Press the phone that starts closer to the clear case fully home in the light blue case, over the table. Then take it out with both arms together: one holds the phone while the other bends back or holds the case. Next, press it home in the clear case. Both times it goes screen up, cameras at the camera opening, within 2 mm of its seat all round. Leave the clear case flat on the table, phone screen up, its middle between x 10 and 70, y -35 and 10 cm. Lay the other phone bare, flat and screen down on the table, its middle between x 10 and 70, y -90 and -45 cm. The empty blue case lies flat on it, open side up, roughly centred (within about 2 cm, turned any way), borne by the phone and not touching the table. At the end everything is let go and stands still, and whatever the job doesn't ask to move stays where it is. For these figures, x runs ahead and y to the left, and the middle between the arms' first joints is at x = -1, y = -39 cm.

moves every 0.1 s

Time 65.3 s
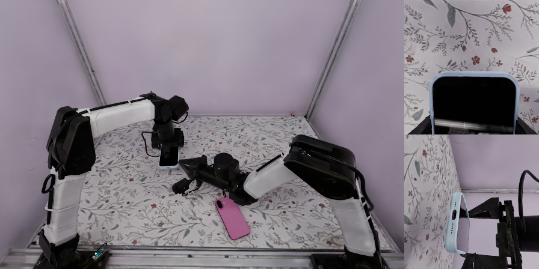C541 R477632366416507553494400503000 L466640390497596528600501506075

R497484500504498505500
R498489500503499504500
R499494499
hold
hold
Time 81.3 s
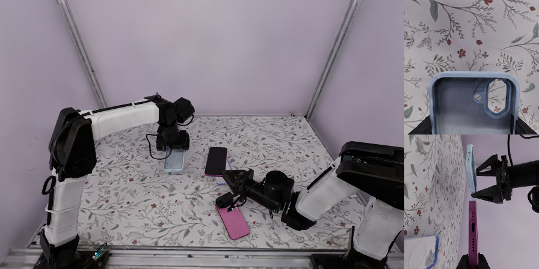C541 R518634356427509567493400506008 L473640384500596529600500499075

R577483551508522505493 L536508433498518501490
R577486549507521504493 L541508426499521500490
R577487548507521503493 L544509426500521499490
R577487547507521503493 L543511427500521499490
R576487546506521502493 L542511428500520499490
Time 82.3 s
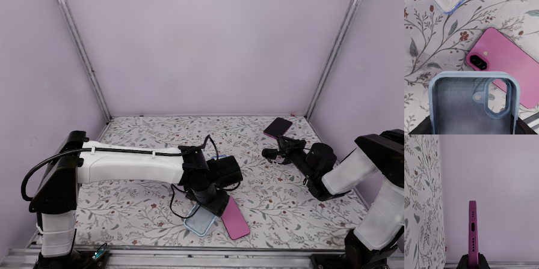C541 R575628393471502596501400502008 L506645328516596524582501443075

R518505514501506498493 L528515455498511501490
R507506507500503498493 L520514468498507502490
R504504504501502498493 L509511483498503502490
R504501504502502498493 L504508492
R504499504502503498493 L499508496
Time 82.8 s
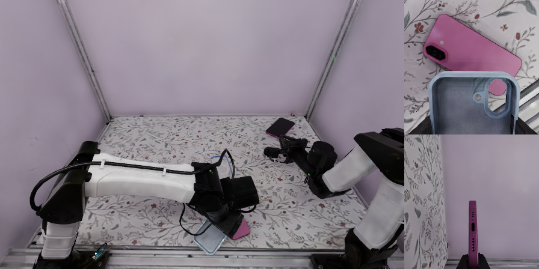C541 R577629395472503596501400504008 L514647318519596523576500435075

R504499504502503498493 L497509497498499503490
R505499504502503499493 L497509497498499503490
R504499503502503499493 L497509498498499503490
R504497502502502500493 L497508497498499502490
R503494501503502500493 L497506498
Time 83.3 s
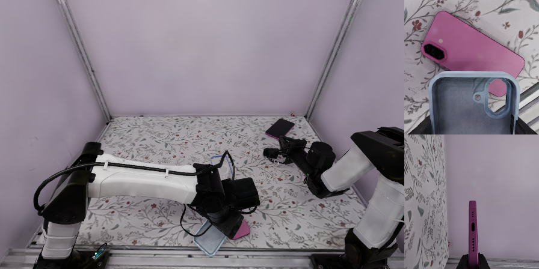C541 R577631395473505596499400504008 L514649318517596522577501436075

R502492500503501500493 L498503498
R502494500 L498502499
R501496500 L497502499
R500498500 L497502499
L497502500
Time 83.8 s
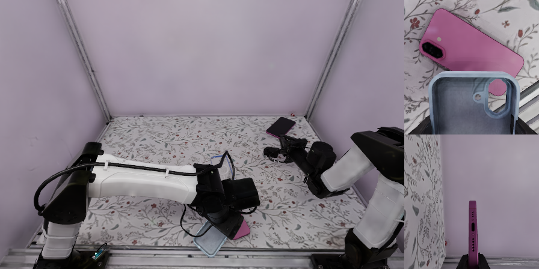C541 R577630396474503596499400502008 L514649318517596521577500436075

L497502500
L497502500
L498502500
L499500500
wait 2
L506498506
L511498512500500501490
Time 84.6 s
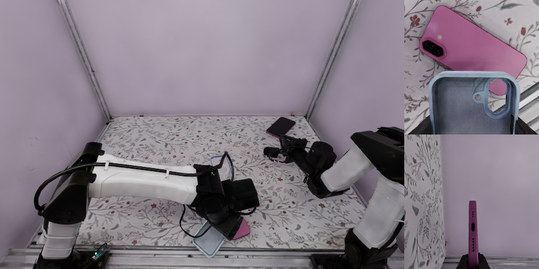C541 R577630396474502596499400502008 L513649318516596521577501436075

L521497522
L531496532499501501490
L529496533
L526500533498502502490
L521503528498503503490
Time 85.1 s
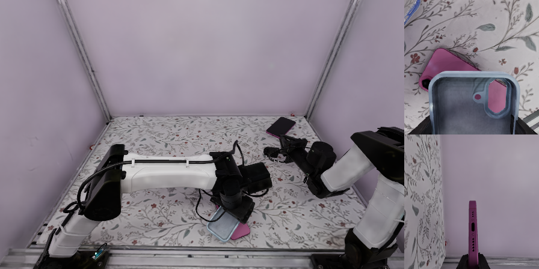C541 R577630396474502596499400502008 L524649329516596520578500438075

L517504520498503503490
L509511513499503503490
L502515507499503503490
L503516505499503502490
L504514505500503501490
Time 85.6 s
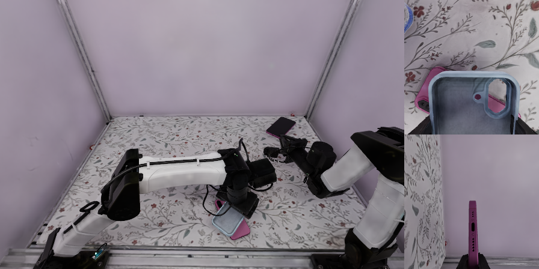C541 R577630396474502596499400502008 L527653333514597519578501437075

L504516506
L505514506
L505513505
L504514505
L503514505
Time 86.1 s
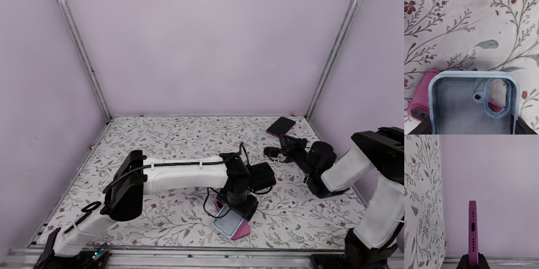C541 R577629395474502596499400502008 L528657333513597518577501437075

L503512505
L503510505
L504509505
L504507504
L503507504
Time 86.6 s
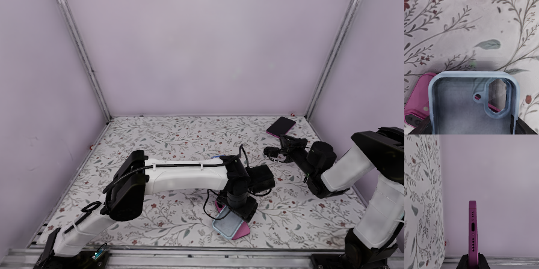C541 R577629395474502596499400502008 L528659333514597519577501437075

L502506504
L502506504
L502505504
L502504504
L502504504
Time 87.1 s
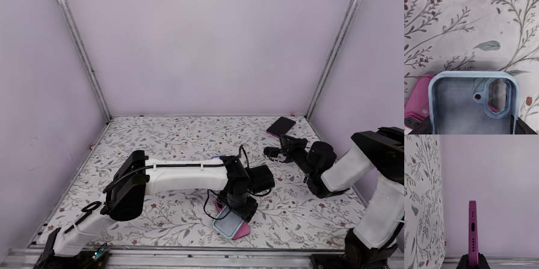C541 R577629395474502596499400502008 L528660333514597519577501436075

L501504503
L501503502
hold
hold
L501498499
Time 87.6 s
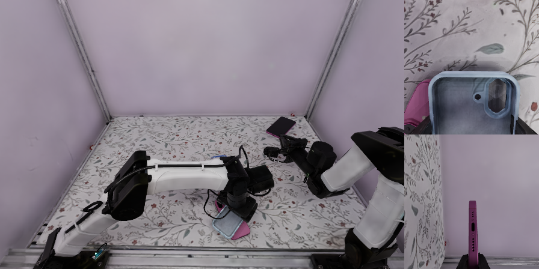C541 R577629396474502596499400502008 L528661334514597519576501436075

L501498499
L501498499
L501498499
L501498500
L501498500
L501498500
L501498500
L501497500500500500521
L501497500500500500521
L501484500500500500520
L499474499
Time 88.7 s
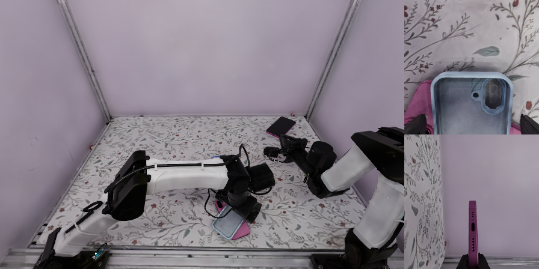C541 R577629396474502596499400502008 L529659334515597519576501435094

L498470499
L495473498
R493497495499498500493 L486472501498497503500
R486494490499496500493 L479470504497495504500
R468495476497491500493 L465466515495487502500
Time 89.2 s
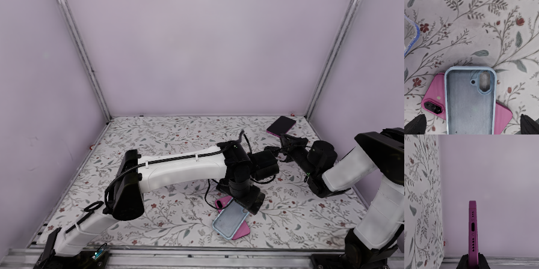C541 R577627395473501596499400501008 L529646335517597519577499436094

R452500464495486499493 L454459525495481499500
R435512450491481498493 L438458536494473496500
R430522444487479496493 L430451541494468492500
R430527442486479495493 L430449543495466488500
R432528442485481494493 L435454543496465485500
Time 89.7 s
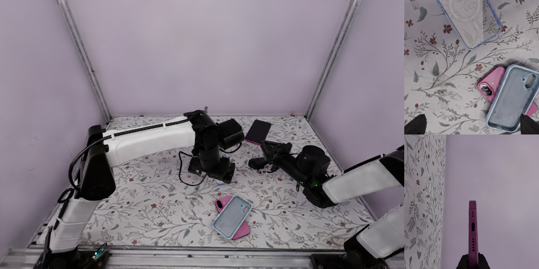C541 R550623377447504585497400503008 L505634350513598516594494465094

R435527443486482493493 L441466538496467486500
R436527443486483492493 L447475534495470488500
R437524445487483491493 L461482524496477490500
R436519448488483491493 L473487516497483492500
R434513455491484492493 L486491505499490494500
